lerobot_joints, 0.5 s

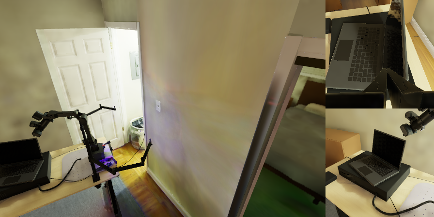R joints -9 93 97 -48 -5 -2, 442 -58 290, 72 -3 -70, -8 -100 -4, 0. Camera -85 1446 1167, -37 -80 -47, -91 42 0
{"j1.pos": -9.4, "j2.pos": 93.3, "j3.pos": 97.0, "j4.pos": -48.1, "j5.pos": -5.0, "j6.pos": -1.7, "grip.pos": 0}

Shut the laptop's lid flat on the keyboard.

{"j1.pos": -16.6, "j2.pos": 95.7, "j3.pos": 98.2, "j4.pos": -50.7, "j5.pos": -4.7, "j6.pos": -5.5, "grip.pos": 0}
